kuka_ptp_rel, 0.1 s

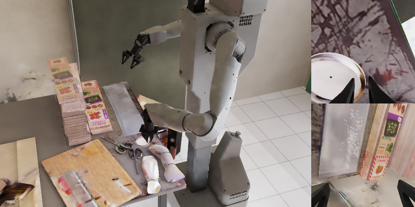R joints 58 -46 -40 120 35 18 40, 343 -509 204, 61 19 -77, 73 23 64, 89. L joints 43 43 -88 -105 -30 35 67, 385 92 14, 0 1 -100, -85 52 0, 19. Torso joints -147. Base. Head 3 57. Camera 853 1542 1321, -27 -78 -56, -94 33 0

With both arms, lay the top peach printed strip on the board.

L: PTP_REL {A1 0.00, A2 0.00, A3 0.02, A4 -0.05, A5 0.00, A6 0.00, A7 0.41}
L: GRIP(20.1)
